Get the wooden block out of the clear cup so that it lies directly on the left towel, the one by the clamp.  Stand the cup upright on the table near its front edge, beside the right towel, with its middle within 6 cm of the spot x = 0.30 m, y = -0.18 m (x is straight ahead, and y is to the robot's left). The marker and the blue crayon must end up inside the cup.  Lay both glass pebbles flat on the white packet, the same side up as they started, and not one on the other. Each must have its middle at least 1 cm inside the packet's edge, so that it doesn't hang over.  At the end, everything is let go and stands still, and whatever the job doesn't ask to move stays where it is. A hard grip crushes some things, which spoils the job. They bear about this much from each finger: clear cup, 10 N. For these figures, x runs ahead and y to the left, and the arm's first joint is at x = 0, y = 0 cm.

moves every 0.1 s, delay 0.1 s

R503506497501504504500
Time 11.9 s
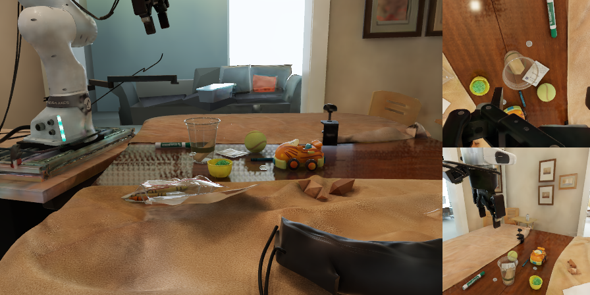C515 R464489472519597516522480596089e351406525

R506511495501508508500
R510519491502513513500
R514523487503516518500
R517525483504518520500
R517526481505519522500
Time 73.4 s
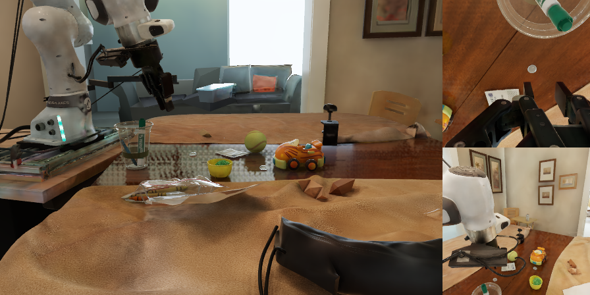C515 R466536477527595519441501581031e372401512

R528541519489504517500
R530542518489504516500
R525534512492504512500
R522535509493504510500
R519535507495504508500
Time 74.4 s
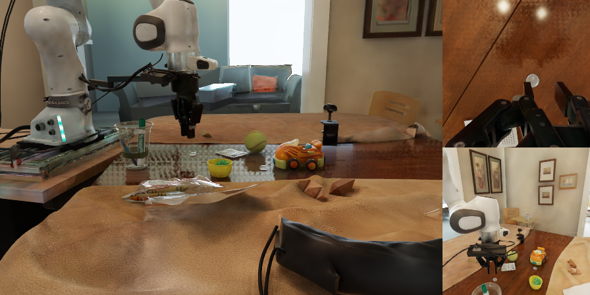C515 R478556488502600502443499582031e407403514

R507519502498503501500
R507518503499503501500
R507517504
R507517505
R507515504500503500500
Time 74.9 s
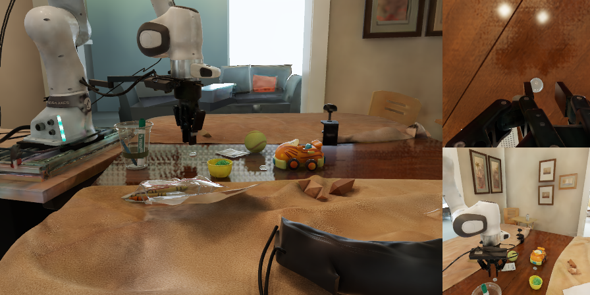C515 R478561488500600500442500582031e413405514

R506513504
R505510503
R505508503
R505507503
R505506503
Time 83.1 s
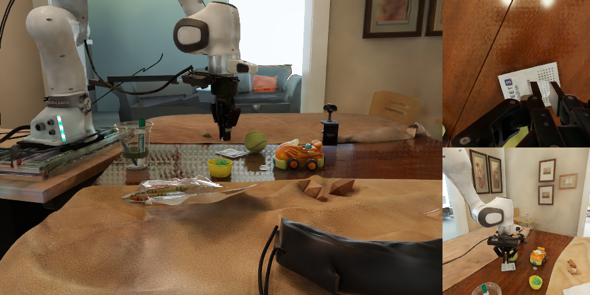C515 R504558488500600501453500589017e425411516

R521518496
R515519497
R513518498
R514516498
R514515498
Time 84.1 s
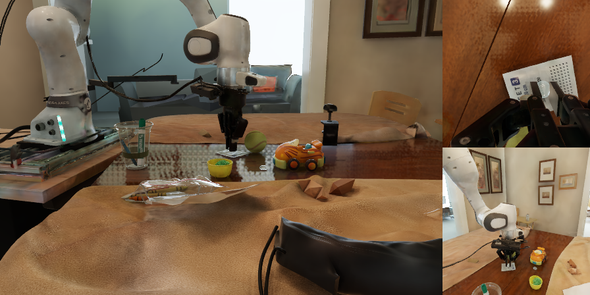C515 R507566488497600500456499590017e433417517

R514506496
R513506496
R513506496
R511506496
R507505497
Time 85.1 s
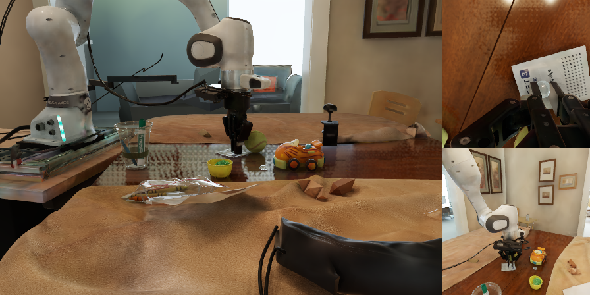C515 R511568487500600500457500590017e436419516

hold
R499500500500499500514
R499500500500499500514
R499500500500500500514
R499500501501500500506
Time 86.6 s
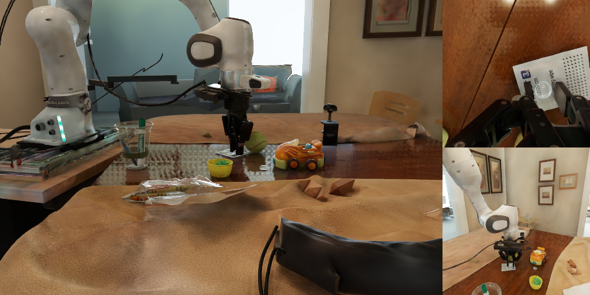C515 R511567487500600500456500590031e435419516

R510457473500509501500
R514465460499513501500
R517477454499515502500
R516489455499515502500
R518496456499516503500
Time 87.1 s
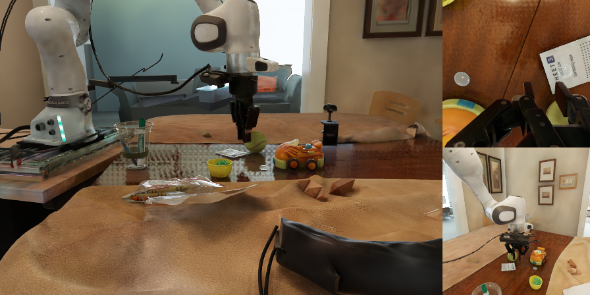C515 R516556477502600501465500594031e432416514

R520501455499516503500
R521502457499516503500
R520508461499514503500
R517512467499512503500
R515514473499510503500
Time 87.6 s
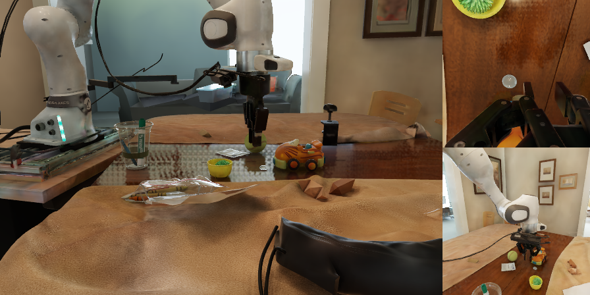C515 R522556463502600501481499598031e437421510

R512513478499509502500
R510510482499507502500
R507509487499506502500
R505508491499504502500
R503508494499504502500
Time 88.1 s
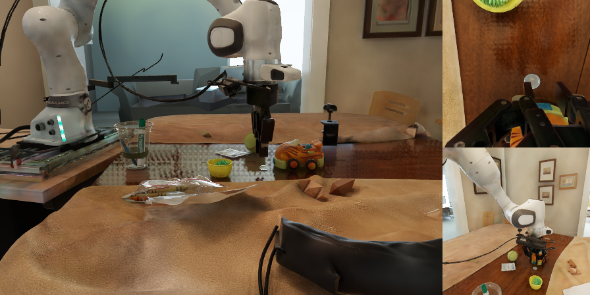C515 R526561457502600501488499599031e442427507

R503508495499503502500
R503508494499503502500
R503507494499503502500
R503505494499503501500
R503502495499503501500
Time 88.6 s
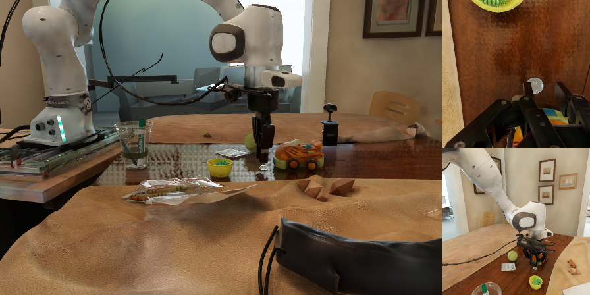C515 R526564456501600501489499599031e444429507

R503500495
R503499495
R503499495
R503499496
R502499496
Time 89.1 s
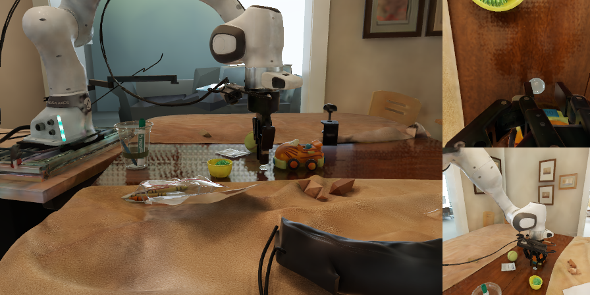C515 R526564456501600501490499599031e445429507

R501500497
R499500497
R498500498
R498499499
hold
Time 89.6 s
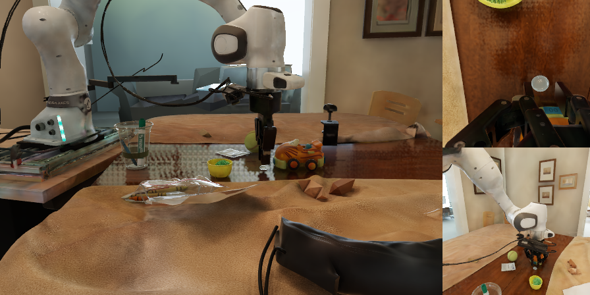C515 R527565455501600501492499600031e445430507

hold
hold
hold
hold
hold
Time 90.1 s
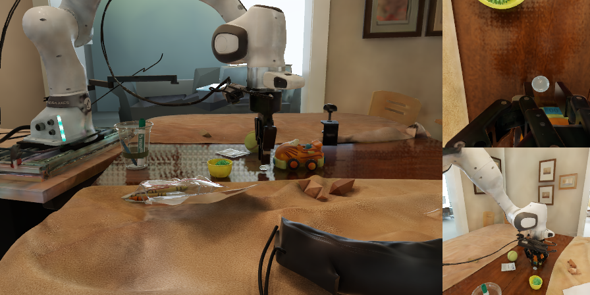C515 R527564455500600500491500600031e445430507

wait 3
R499504501
R499507501
R500510501
R500509501
R502509501
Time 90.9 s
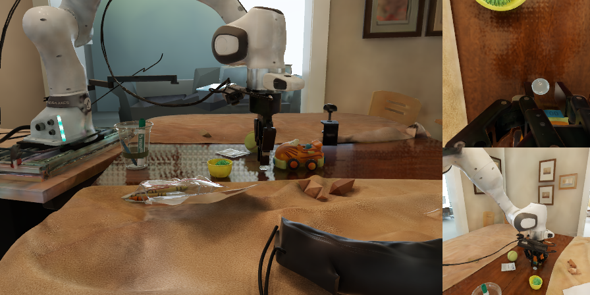C515 R526565455499600500491500600031e446431507

R503510501
R505510501
R506508501
R507506500
R508504500
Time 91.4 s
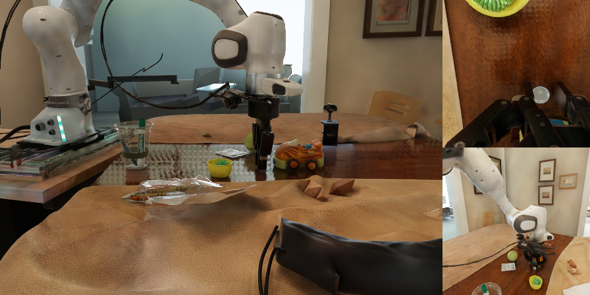C515 R525568455497600500491499600031e446432507

R508503500
R508503500
R507503500
R507503501
R505503501
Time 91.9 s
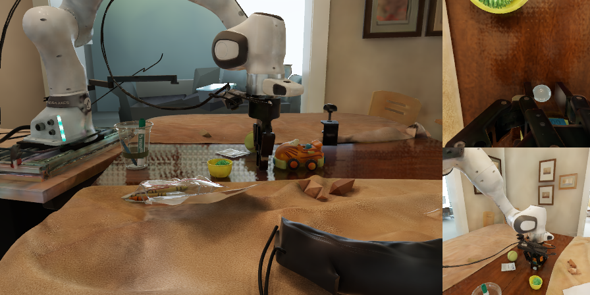C515 R526568455498600500491500600031e447432507

R503502501
hold
hold
hold
hold
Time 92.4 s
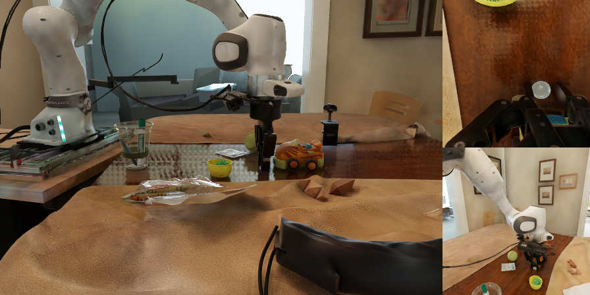C515 R527569456500600500491500600031e447433507

R500500499500499500469
R500500499500499500469
R499500499500499500472
R498501499500499500480
R498501500500499500480
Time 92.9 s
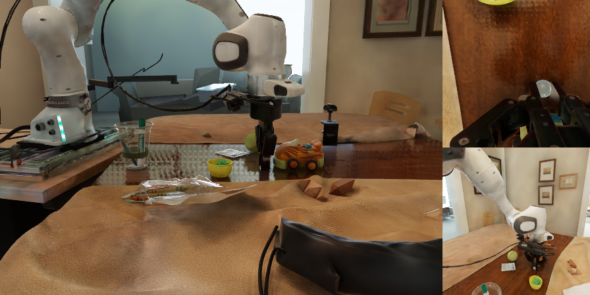C515 R527569456500600500492500600020e447433507

R498501500500499500480
hold
hold
hold
hold
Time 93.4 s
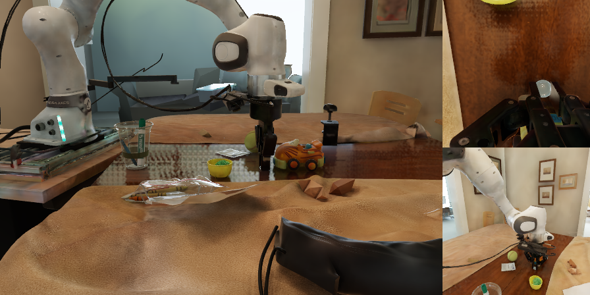C515 R527569455500600500491500600020e447432507

R495486507500502501490
R491471513500505501490
R483469526500509501490
R476468538500513501490
R469471546500515501490
R473477538500512501490
R471483538499513501490
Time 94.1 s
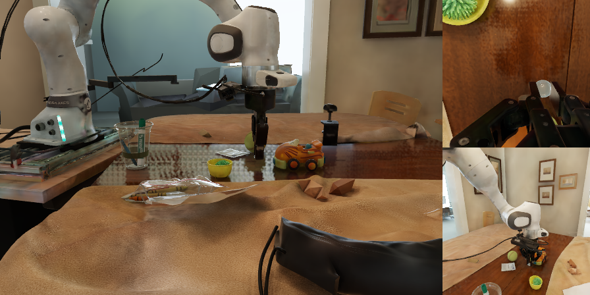C515 R523563464500600501500499600020e443426511

R470486537499514500490
R468489540499516500490
R472489534499513500490
R472488536499514500490
R473487536500515500490
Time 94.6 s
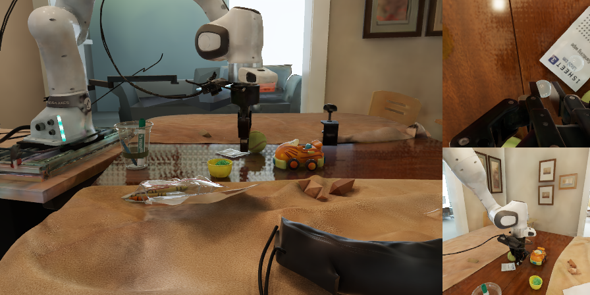C515 R515563477499600500514500599020e437420518

R473488537500515499490
R475488535500514499490
R479494527500511499490
R484499519500509499490
R488502512500507499490
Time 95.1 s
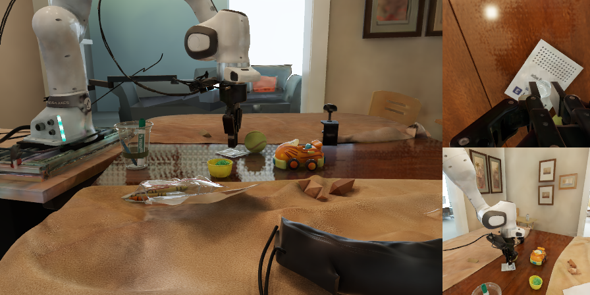C515 R508563489499600500527500596020e432416522

R491503509500506500490
R494503508500505500490
R497501508500505499490
R499503507500504499490
R500505506500504500490
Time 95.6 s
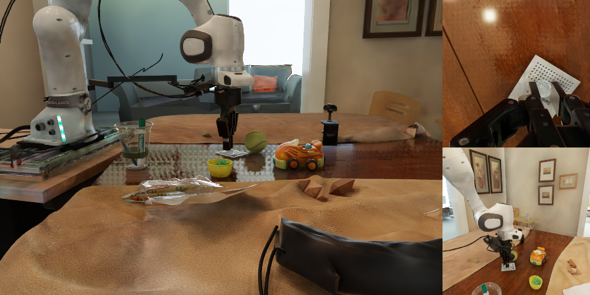C515 R505566490500600500531500595020e432416523

R500506505500503500490
R501505503
R502503503
R502500502
R502500502
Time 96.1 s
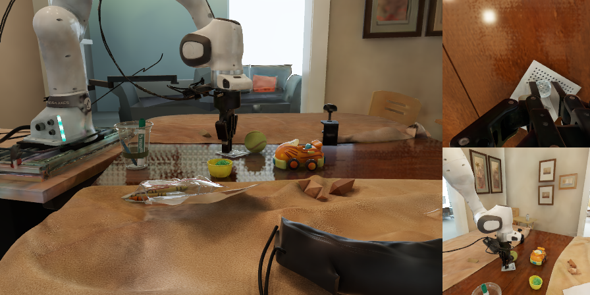C515 R504568491499600500532500595020e434417523

R502500502
R502500502
R502500502
R502500502
R502500502
R502500502
R501500502
R501500502
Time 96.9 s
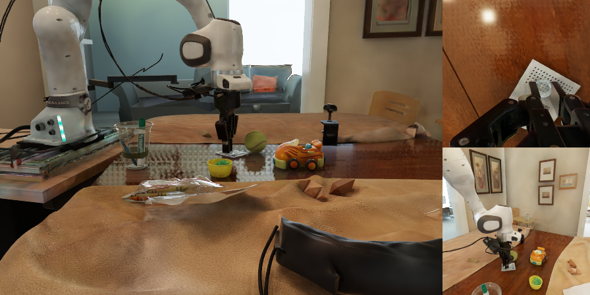C515 R505568491500600500533500594020e434417523

hold
hold
hold
hold
hold
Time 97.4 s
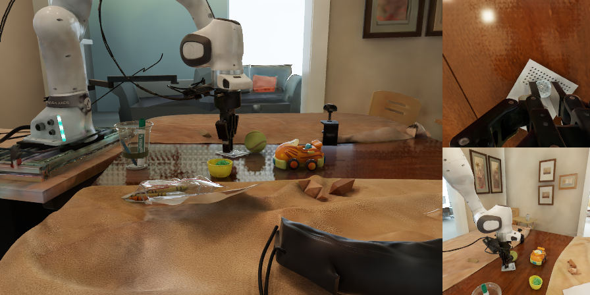C515 R505568492500600500533500594020e434417524

hold
R500500499500500500514
R500500499500500500511
R500500499500500500511
R500500498500500500505
R499499498
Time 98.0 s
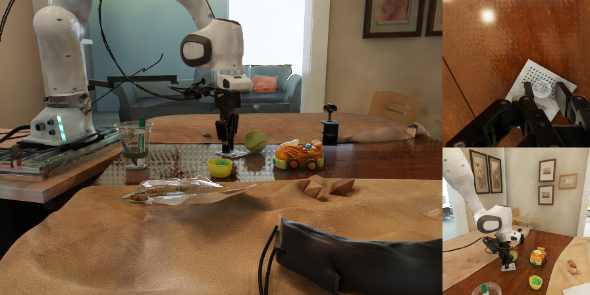C515 R505568492500600500533500594031e434417524

R499499498
R499499498
R499499498
R499499498
R499499498
hold
R500486500
R500472501
R500451502
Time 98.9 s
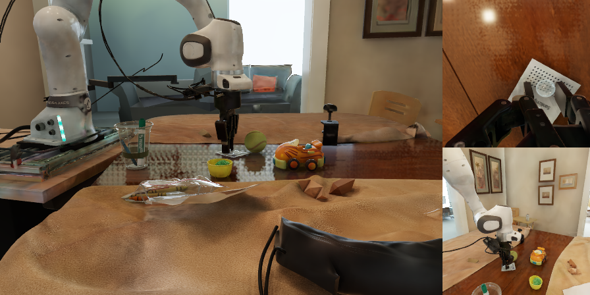C515 R505567491500600500534500594031e433416524

R499433505
R497423507501500500540
R495419508502500500540
R492432508502500501540
R490445508502500501540
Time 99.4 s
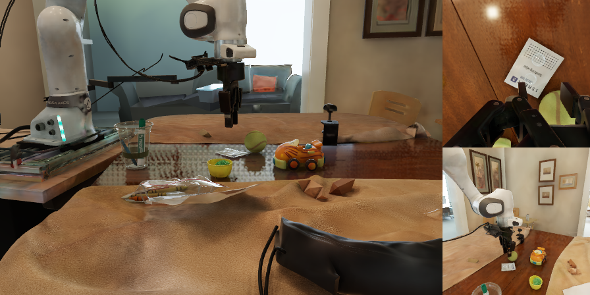C515 R507546490501600499533501594047e421408523

R490466506501500501537
R491482505500500501528
R491492505500500502519
R491497505500500502511
R492497504
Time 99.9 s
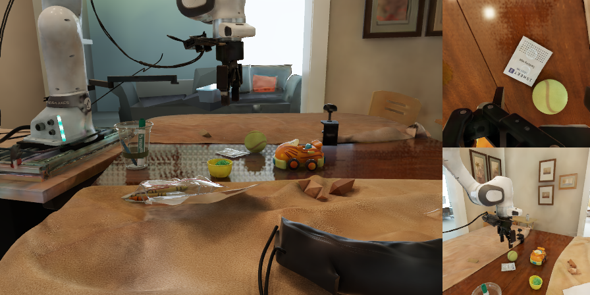C515 R507536491501600500534499594087e412404520

R492497503
R493496503
R495496503
R497496502
R498497501
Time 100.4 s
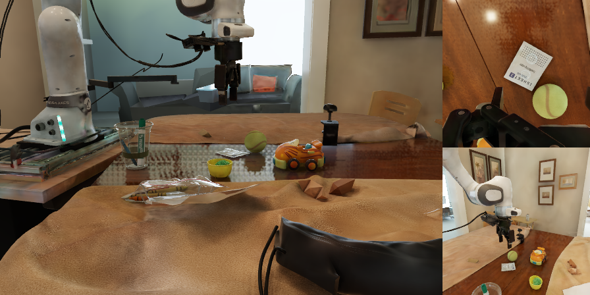C515 R505536492500600500534500594088e411404519

hold
hold
hold
hold
hold
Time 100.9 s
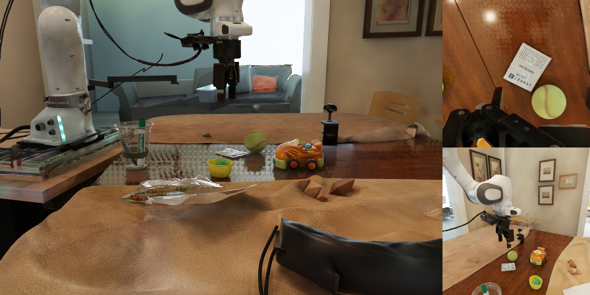C515 R505535492500600500534500594088e409404519

hold
hold
hold
hold
hold
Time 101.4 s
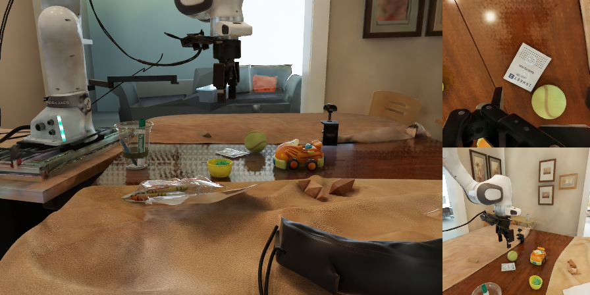C515 R505535492500600500534500594088e409404519

hold
hold
hold
hold
hold
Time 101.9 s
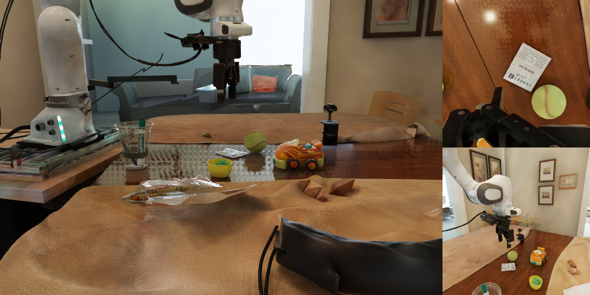C515 R505535492500600500534500594088e409404519

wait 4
R502500500
R502500500
R502500500
R502500500
R502500499
done
